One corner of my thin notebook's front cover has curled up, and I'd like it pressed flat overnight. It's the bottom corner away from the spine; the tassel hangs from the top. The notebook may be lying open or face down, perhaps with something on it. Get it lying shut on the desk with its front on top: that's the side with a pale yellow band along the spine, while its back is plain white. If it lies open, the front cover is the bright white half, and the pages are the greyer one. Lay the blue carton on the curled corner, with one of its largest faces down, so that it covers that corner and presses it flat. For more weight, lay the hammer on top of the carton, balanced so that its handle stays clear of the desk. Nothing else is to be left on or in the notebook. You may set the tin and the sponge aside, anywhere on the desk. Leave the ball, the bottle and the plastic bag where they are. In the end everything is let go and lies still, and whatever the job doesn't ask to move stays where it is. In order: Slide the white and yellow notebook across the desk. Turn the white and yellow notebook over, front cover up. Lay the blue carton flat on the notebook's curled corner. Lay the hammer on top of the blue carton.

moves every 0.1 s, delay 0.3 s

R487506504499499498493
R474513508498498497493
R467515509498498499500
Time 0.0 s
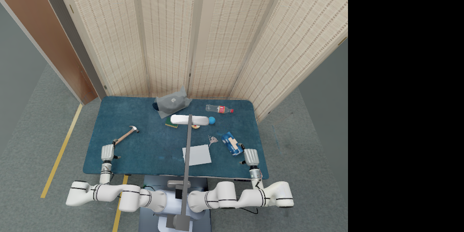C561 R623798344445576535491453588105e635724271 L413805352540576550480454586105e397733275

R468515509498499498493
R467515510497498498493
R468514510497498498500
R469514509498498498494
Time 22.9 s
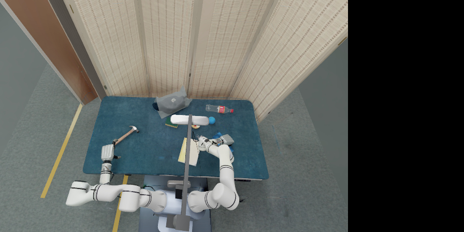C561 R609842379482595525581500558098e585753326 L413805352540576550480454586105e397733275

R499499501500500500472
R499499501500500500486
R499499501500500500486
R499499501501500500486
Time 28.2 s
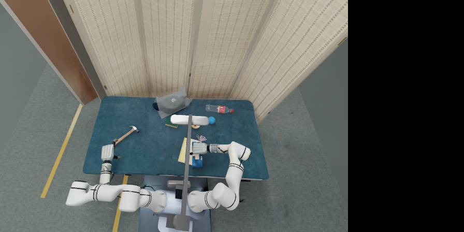C561 R554835353502595470400500494070e599734326 L413805352540576550480454586105e397733275

R500513499
R500511498
R499505499500499500539
R499502499500500500539
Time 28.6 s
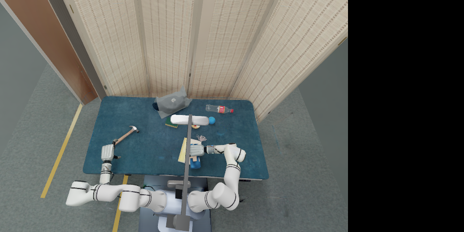C561 R551841352504595470401500488070e597742326 L413805352540576550480454586105e397733275

R500500500500500500521
R500500500500500500506
hold
hold
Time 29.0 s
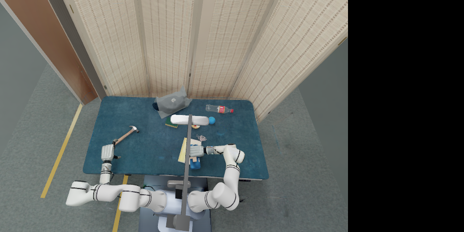C561 R551844351504595469401500488094e596745325 L413805352540576550480454586105e397733275

hold
R502485501 L501506512496498502491
R504470501 L501512523491496504491
R506467504 L506509527492497503500
R513472505501501500500 L506510528491496504491
R522474505501503500500 L505513531490495505491
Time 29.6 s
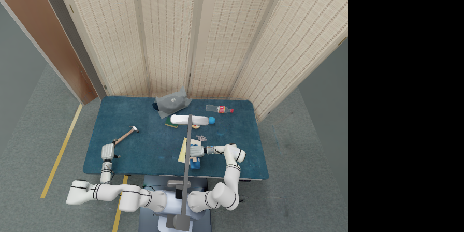C561 R551840351503595469401499488096e597741325 L412808355536580548479457588101e397733278

R521479504 L508509527492497503500
R524485505500505499500 L509509527492497502491
R530487506499509500500 L507512529491496504490
R530489506499510500500 L508509529493497503500
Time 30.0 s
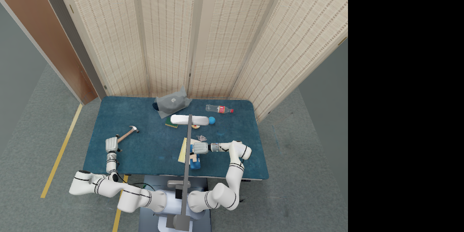C561 R557828353502595470400499490096e601730326 L413813366526589538475468591089e399731288

R530490506500511500500 L508511529492497503492
R531490507500512500500 L505513530490496505491
R529492507500511500500 L508509529492497503500
R529492507500512500500 L508509529493496503491
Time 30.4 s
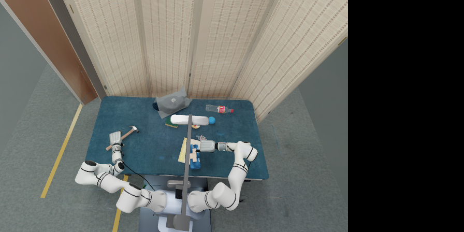C561 R568823355499595469400500502096e606726323 L414818376518594528471478593077e404731300

R532491507500513500500 L506513531491496505491
R530492507500512500500 L508511529492497503500
R530492506500512500505 L508512528493497503492
R530491507500512500505 L504516526493496504491
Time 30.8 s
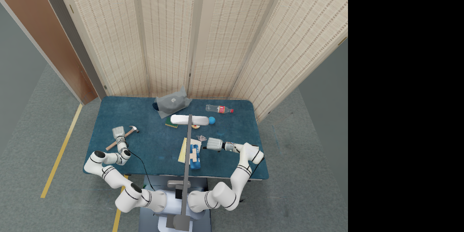C561 R578820357494595470401499516096e611723319 L414823385511598517466488593065e411730311

R528491507500511500500 L507516525494497503500
R516495504500506500500 L506509514497499501500
R514496503501505500500 L504510509
R514496503500506500500 L500514507
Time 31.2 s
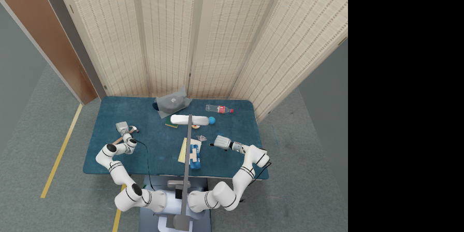C561 R591817360489595471406499533097e616721315 L415828396504600505461497592053e423733322

R515495504500506499500 L502515507499500500500
R512497503500505499500 L503512506
R510498502500504500500 L502510504499500500500
R509498502500503500500 L501508503
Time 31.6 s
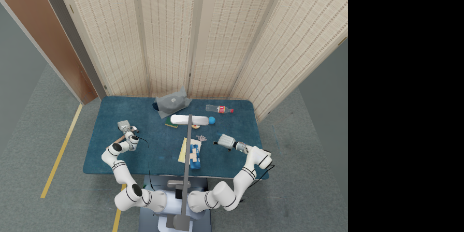C561 R598814361487595472409499542097e618720312 L417834401503600502460499592053e429739325

R508497502500503500500 L501507503
R507497502 L501507503499500501500
R508498502500503500500 L502508503
R506499501 L503506503
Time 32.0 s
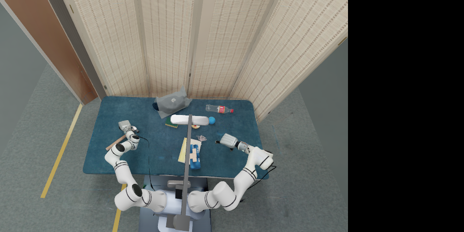C561 R602814362486595473412500547097e619719311 L417837403502600502460500592053e432742325

R503499500 L502504501
R502499500
hold
hold
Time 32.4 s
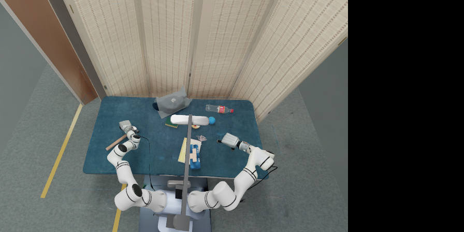C561 R604813363485595473413500549097e619719311 L417839404502600501460500592053e434745326

hold
L500508500
L500516500
L501522499
L500522498
L500518498
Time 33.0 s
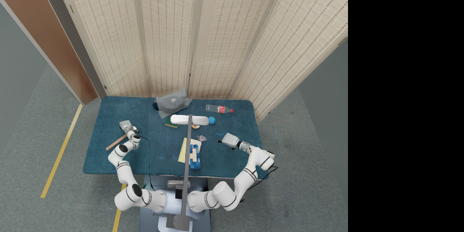C561 R604813363485595473413500549097e619718311 L417841405501600501460500592053e435747326

L500513499
L500509499500499500472
L500507499500499500472
L500504499500500500471
